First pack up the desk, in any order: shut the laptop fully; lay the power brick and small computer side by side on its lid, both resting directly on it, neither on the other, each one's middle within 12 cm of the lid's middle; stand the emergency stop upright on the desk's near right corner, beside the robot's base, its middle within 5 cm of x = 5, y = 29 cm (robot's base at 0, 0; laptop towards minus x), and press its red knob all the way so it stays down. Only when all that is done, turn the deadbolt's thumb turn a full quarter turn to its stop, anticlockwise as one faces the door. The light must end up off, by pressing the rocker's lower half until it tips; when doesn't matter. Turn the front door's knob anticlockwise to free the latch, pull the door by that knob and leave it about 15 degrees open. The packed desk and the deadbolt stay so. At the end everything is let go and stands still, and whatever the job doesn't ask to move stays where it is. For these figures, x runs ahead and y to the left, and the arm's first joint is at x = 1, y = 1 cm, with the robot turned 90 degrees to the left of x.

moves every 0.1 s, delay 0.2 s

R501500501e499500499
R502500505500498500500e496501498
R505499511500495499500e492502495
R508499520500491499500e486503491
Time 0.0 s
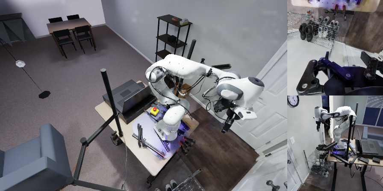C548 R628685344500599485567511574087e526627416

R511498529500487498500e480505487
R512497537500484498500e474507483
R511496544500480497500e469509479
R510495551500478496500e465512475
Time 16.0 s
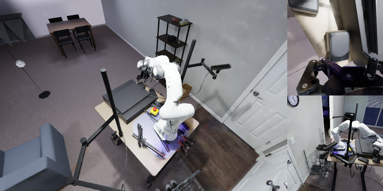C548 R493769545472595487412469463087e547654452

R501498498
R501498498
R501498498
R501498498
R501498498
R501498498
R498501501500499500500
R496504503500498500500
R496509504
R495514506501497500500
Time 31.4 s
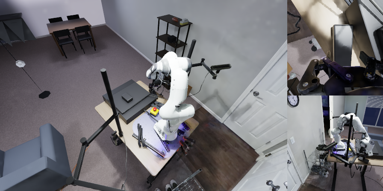C548 R532771510489599488405486474082e556628431

R492499497498499507500
R490498497498498506500
R490499497498498506500
R492499498498498505500
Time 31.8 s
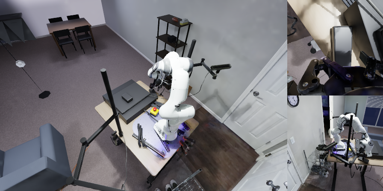C548 R533770510484598486405481476082e558628432

R495499499499498504500
R498499501500499503500
R499499502
R499500502
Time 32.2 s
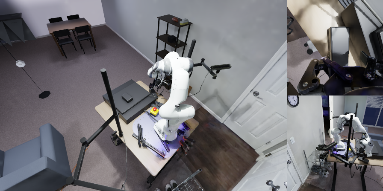C548 R531770508480597485406477475082e559628432

R499500502
R498500502
R499500502
hold
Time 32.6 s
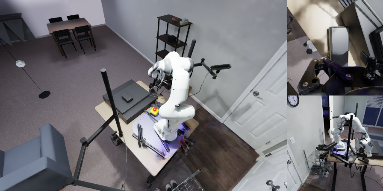C548 R531770509479597485406476474082e559628432

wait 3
R500505500
R500509500499499500500
R500514500
R500518500
R500521502
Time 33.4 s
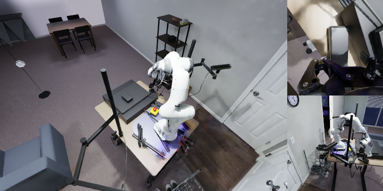C548 R531770509479597485407476474082e559628432

R500523503
R501525505
R501526505
R501525505
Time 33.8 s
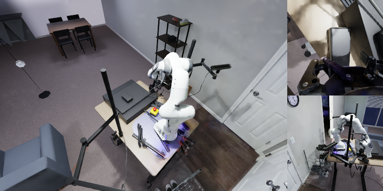C548 R530775508479596483407475474082e559630435

R501525505
R501520505
R500516505
R500511505
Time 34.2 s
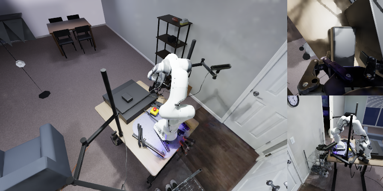C548 R531781508479596483407475474082e559633438

R500507505
R501504505
R501504505
R501504504
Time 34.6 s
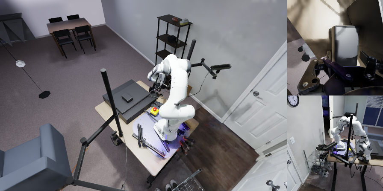C548 R531784508479596482407475474082e559635440

R501504503
R500503501
R500502500
hold
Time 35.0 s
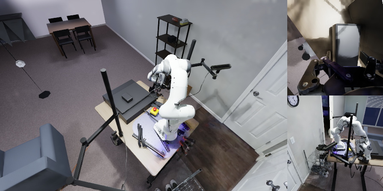C548 R531784509479596484407475474082e559635440

hold
hold
hold
R500499500500500500460
R500499500500500500460
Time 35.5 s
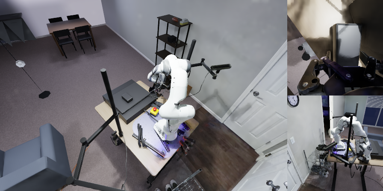C548 R531785509479596484407475474082e559636440

R500499500500500500460
R500500499500500500460
R500500499500500500460
R500500499500500500460
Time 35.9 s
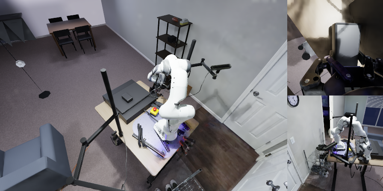C548 R531785509479597484407475474069e559636440

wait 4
R500482499
R501465500
R502438500
R502413500
R500397499500500499490
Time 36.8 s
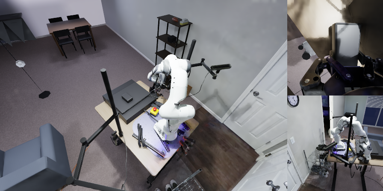C548 R531783509479596484407475473069e559634439

R498391497501500499490
R486405490501497498490
R475421484500495497490
R454447476500491496490
